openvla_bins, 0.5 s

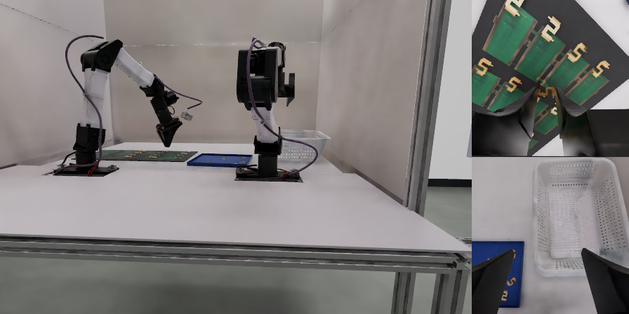R 149 -214 1093, 14 26 96, 99 3 -15, 94. L -298 -60 1239, 34 88 34, 54 12 -83, 27. Camera 226, 0 -98 -18

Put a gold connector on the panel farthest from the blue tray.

128 128 128 128 128 128 253 74 123 152 128 81 119 54
